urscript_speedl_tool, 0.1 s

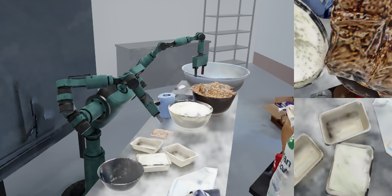R 54 573 1300, 51 82 25, 33 8 -94, 86. L 398 545 2028, 0 100 0, 67 0 74, 86. Base. Camera 876, 0 34 94, 100 0 0

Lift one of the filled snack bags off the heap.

speedl(in_tool([0.045, -0.050, 0.031, 0.00, 0.00, 0.00]), a=5) # right
rq_move(0) # right
speedl(in_tool([-0.020, 0.093, 0.027, -0.01, -0.02, 0.67]), a=5) # left
rq_move(0) # left
set_base([0.000, 0.000, 0.00])
